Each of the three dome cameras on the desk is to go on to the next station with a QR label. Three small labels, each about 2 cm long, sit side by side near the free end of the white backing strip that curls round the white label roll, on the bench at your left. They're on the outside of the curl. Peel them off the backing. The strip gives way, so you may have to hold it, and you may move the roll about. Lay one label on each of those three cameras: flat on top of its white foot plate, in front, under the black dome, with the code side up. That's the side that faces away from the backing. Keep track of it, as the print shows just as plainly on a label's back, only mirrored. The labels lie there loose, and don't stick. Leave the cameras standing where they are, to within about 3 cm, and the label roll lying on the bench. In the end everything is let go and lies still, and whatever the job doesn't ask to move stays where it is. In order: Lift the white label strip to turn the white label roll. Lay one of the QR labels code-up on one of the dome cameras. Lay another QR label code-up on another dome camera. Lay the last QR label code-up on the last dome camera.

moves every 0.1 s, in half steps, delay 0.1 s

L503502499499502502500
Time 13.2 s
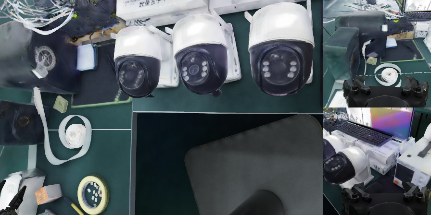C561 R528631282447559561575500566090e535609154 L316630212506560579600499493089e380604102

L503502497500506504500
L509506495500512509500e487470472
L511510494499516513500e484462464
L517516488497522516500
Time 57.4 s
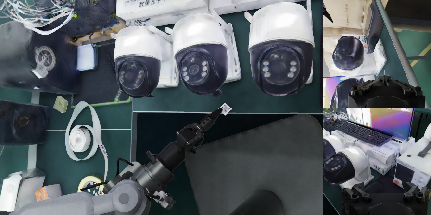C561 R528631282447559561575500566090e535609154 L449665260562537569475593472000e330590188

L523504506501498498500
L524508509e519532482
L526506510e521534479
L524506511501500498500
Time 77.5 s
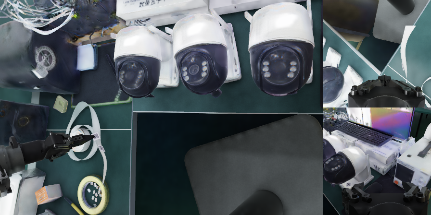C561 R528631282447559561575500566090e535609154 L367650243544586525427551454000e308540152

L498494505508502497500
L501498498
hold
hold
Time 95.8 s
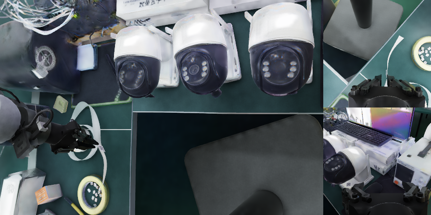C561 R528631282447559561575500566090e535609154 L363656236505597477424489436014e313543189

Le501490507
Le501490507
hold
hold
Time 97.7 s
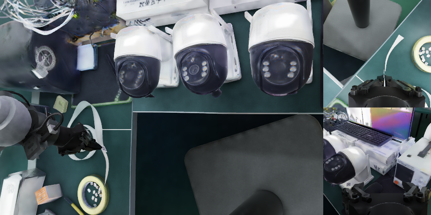C561 R528631282447559561575500566090e535609154 L363662234504597476424488436003e314543191

L498504499
hold
L499502497500500500496
hold
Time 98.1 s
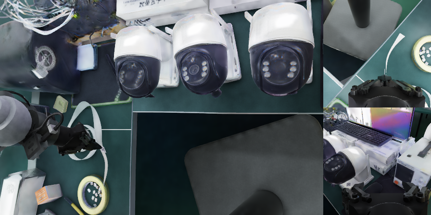C561 R528631282447559561575500566090e535609154 L363662234504597476424488436000e314543191

hold
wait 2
L502500501504500495500
L502500501509498489500
L502498501515494481500
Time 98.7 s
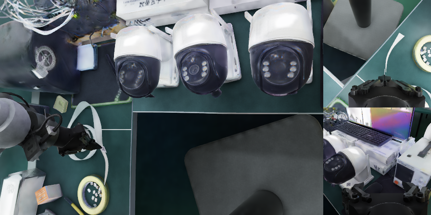C561 R528631282447559561575500566090e535609154 L363662234508598480424493435000e313543186

L504498502522492475500
L502498501523492473500
L505496498521494472500
L504490506524496476500
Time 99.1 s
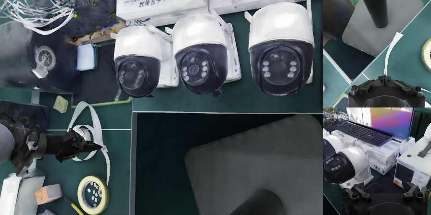C561 R528631282447559561575500566090e535609154 L363662234525597495428515432000e309543172

L505486509525498479500
L506480511520504485500
L505476513517506492500
L506472520518508495500
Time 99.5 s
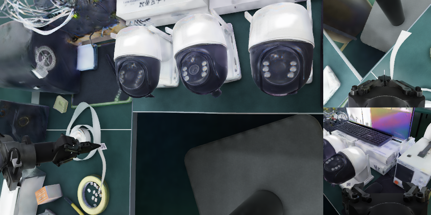C561 R528631282447559561575500566090e535609154 L364659237538592511431536437000e308544158

L505474518515508496500
L504474520515508496500
L504472520517508497500
L502472519517508497500
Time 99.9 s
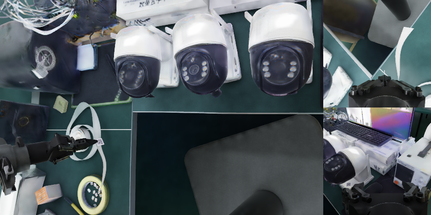C561 R528631282447559561575500566090e535609154 L365655239541589518429544445000e308543153

L505472518515508496500
L502474519515506496500
L504474520515508496500
L502482510510504498500
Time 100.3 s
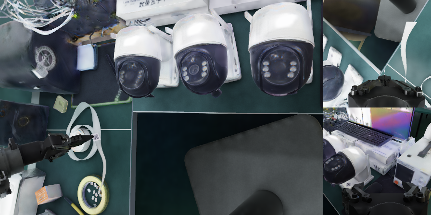C561 R528631282447559561575500566090e535609154 L366650243545585526427552455000e309543149

L499490506
L500496504
L500496504
L500496504
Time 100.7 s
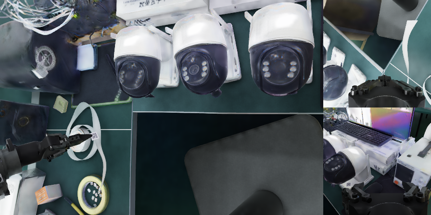C561 R528631282447559561575500566090e535609154 L366649243546585528428553456000e309543147

L500496504
L498498504
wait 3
L506502507502498496500
L509506513506496492500
L514512513507492490500
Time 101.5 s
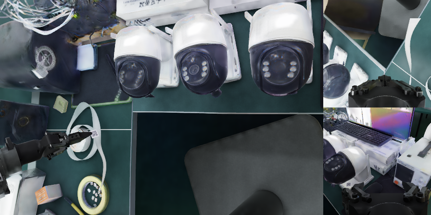C561 R528631282447559561575500566090e535609154 L367649245547583530429556457000e309543148

L517516512508490488500
L521516512508492488500
L516518509505492489500
L515516511506492487500
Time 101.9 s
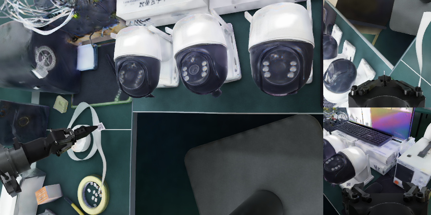C561 R528631282447559561575500566090e535609154 L371650249552576538437564457000e309544149

L514518513508490488500
L517520512508490488500
L519518511508492488500
L511516505503494493500
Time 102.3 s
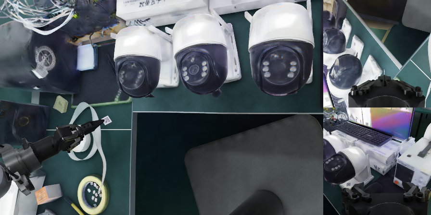C561 R528631282447559561575500566090e535609154 L375652254556567548447574458000e308546152

L511516505503494493500
L517514512507492490500
L517520510505492489500
L517520512505492489500
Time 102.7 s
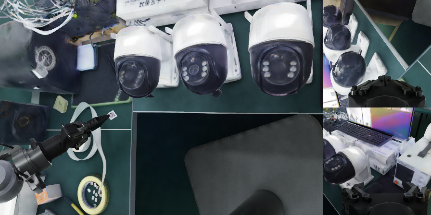C561 R528631282447559561575500566090e535609154 L378654257558561554454579460000e309549155

L513518510505494489500
L514520508504496491500
L512522512505496494500
L517522512505496494500
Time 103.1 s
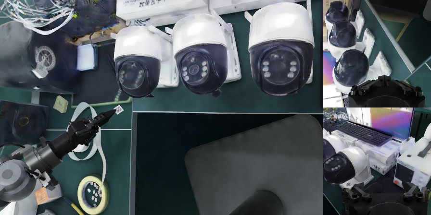C561 R528631282447559561575500566090e535609154 L381656261560555559460584463000e309552160

L515522511502494495500
L517522512502496495500
L518520515505496494500
L513518515505496494500e507530514
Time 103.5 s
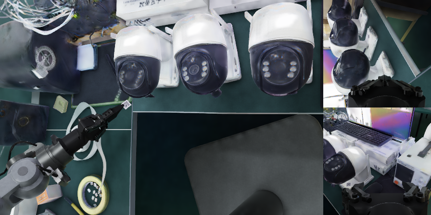C561 R528631282447559561575500566090e535609154 L385659264560549563465587465000e310556165

L514520513505496494500e508530512
L513518515504498495500
L516520514502498495500
L514518517504496495500
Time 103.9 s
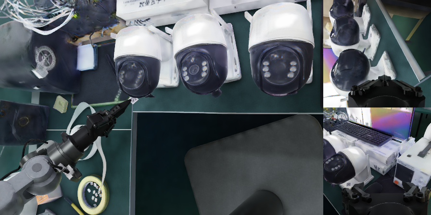C561 R528631282447559561575500566090e535609154 L388662268561544566469590468000e311561169

L516520514504496495500
L515518516504498495500
L515520516504498495500
L509516513
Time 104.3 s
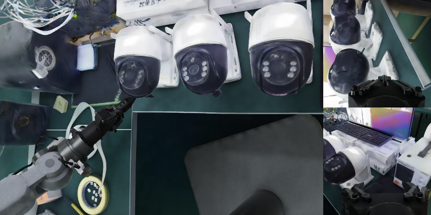C561 R528631282447559561575500566090e535609154 L392665272562538569474592472000e313566174

L510516511501498498500
L512512517
L515512516501498498500
L511510514
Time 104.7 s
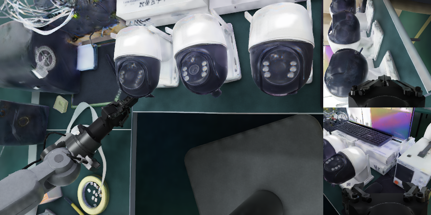C561 R528631282447559561575500566090e535609154 L395667275562537569475593473000e315569177

L510512511
L510510511501498498500e509520504
L509510509e508520502
L508512506
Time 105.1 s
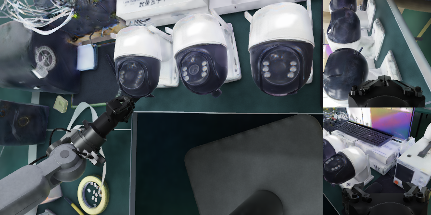C561 R528631282447559561575500566090e535609154 L397668278561535571476593473000e317572179

L505508504
L505508504
L505508504
L506508505
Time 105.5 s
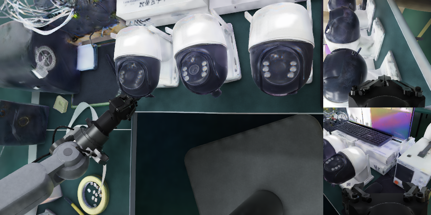C561 R528631282447559561575500566090e535609154 L399669280561535570476594474000e318574180

L504508506
L505508504
L505508504
L503508503
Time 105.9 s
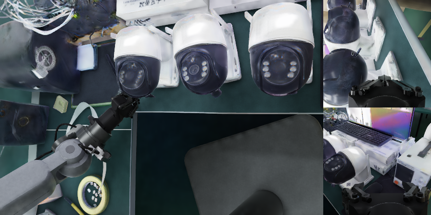C561 R528631282447559561575500566090e535609154 L400670281562535570476594474000e319575182

L503508503
L505508504
L505508504
L505508504
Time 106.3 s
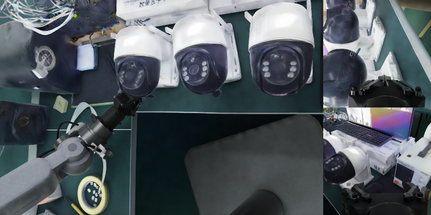C561 R528631282447559561575500566090e535609154 L401670283562535570476594474000e319576183

L503510503
L504508502
L500506500
L498506499
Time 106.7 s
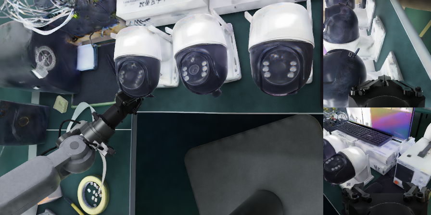C561 R528631282447559561575500566090e535609154 L402671284562535570476594474000e320576184

L499506497
L499506497
L499504497
hold
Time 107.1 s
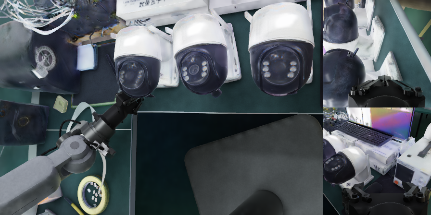C561 R528631282447559561575500566090e535609154 L402671284561536571476593473000e320577184

hold
L500500500501500498514
L498500499501500498508
L500500500500500500505
hold
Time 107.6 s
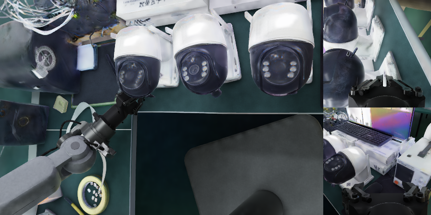C561 R528631282447559561575500566090e535609154 L402672283561536571477593473008e320577184

hold
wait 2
L495498496
L491498491
L485498484
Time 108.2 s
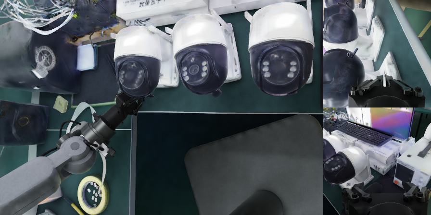C561 R528631282447559561575500566090e535609154 L401671283561535571477594473007e320576183

L484496477
L483496475
L485494475
L486492478
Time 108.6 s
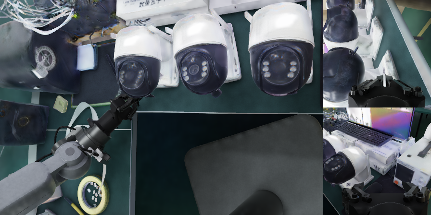C561 R528631282447559561575500566090e535609154 L397670279561535571477594473007e318574180

L486488478
L488484479
L488484477
L488486477
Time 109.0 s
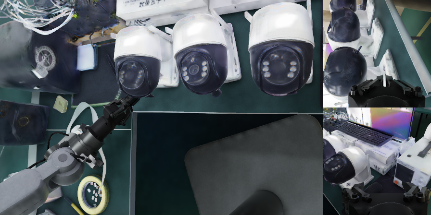C561 R528631282447559561575500566090e535609154 L394667275561535571477594473007e315571176

L486486478
L490490482
L492486483500502500533
L492482483498502499533
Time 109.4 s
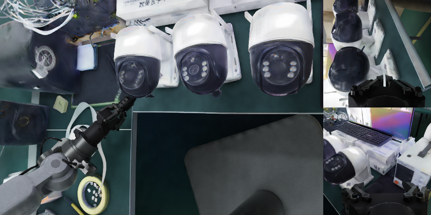C561 R528631282447559561575500566090e535609154 L391664272561535571477594474016e314568171

L488480483498500499523
L490480482500500500507e493488468
L491480481e493488466
L489480482
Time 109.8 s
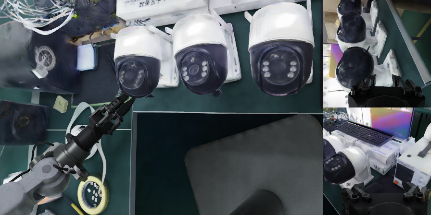C561 R528631282447559561575500566090e535609154 L388660269561535571477594473039e312565167

L495488487
L494486489
L493480486
L492486490
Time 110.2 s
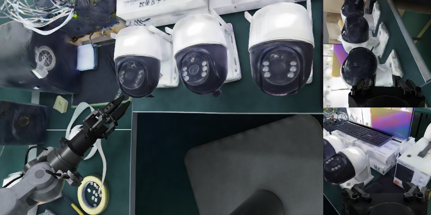C561 R528631282447559561575500566090e535609154 L386656266561535571477594473039e311563163

L501494494
L502500496
hold
hold
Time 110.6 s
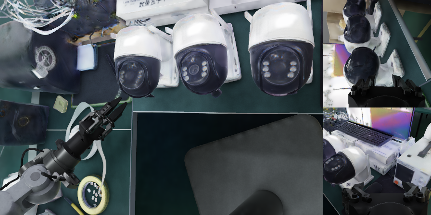C561 R528631282447559561575500566090e535609154 L386656266561535571477594473039e311561161

hold
hold
hold
hold
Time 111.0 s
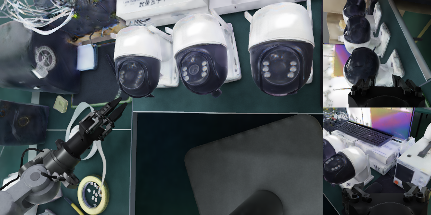C561 R528631282447559561575500566090e535609154 L386656266561535571477594473039e311561161

hold
hold
hold
hold
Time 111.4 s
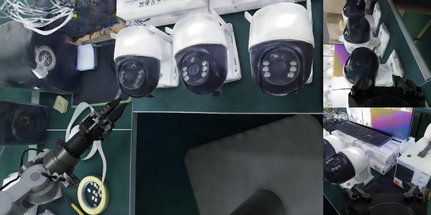C561 R528631282447559561575500566090e535609154 L386656266561535571477594473039e311561161

hold
hold
hold
hold
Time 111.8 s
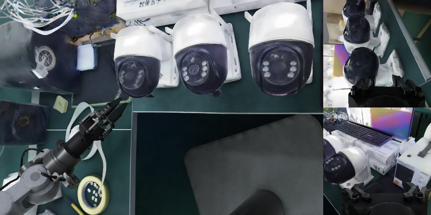C561 R528631282447559561575500566090e535609154 L386656266561535571477594473039e311561161

done
